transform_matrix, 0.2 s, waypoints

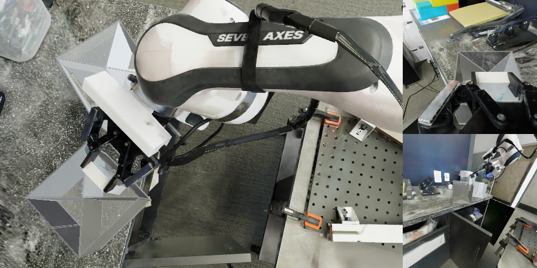R 716 196 589, 38 78 -50, 89 -46 -2, 54. Camera 533 205 1208, 6 -20 -98, -96 -30 0
matrix: 0.246 0.890 0.384 0.716 0.433 -0.456 0.778 0.196 0.867 -0.025 -0.498 0.589; gripper: 0.054

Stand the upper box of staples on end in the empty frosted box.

matrix: 0.230 0.883 0.409 0.719 0.427 -0.469 0.773 0.195 0.875 -0.004 -0.485 0.565; gripper: 0.014
